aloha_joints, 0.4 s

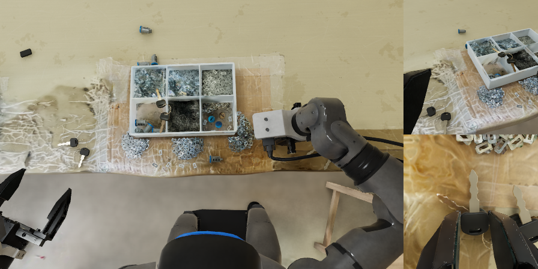R joints -84 -70 65 -8 29 38 72, 275 -132 20, -3 29 -96, 100 8 -1, 20. L joints 47 64 119 -22 -90 72 -40, 162 275 215, 89 -36 -27, -37 -93 3, 82. Camera 138 -1 690, 21 5 -98, 0 -100 -5
[0.814, 1.116, 2.073, -0.389, -1.569, 1.259, -0.705, 1.00, -1.462, -1.220, 1.136, -0.148, 0.498, 0.662, 1.255, 0.25]

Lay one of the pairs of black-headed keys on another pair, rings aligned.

[0.814, 1.116, 2.073, -0.389, -1.569, 1.259, -0.705, 1.00, -1.462, -1.219, 1.137, -0.148, 0.498, 0.658, 1.255, 0.43]
